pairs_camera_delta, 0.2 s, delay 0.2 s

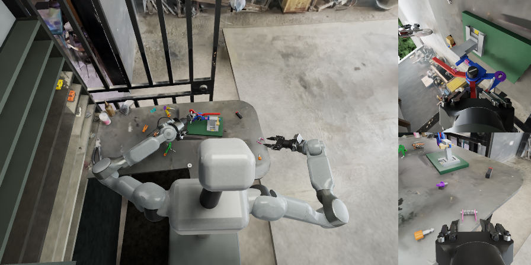R 434 59 1402, -63 -6 77, 56 -72 40, 50. L -24 -116 1366, 54 -41 73, -68 30 67, 14. Camera 1283, 0 -49 -87

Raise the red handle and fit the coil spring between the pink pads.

R: position x=-19 y=-2 z=+22 rotation rx=-0.3 ry=+0.0 rz=-0.1 grip=+3 | L: position x=+0 y=+0 z=+0 rotation rx=+0.0 ry=-0.1 rz=+0.0 grip=-14
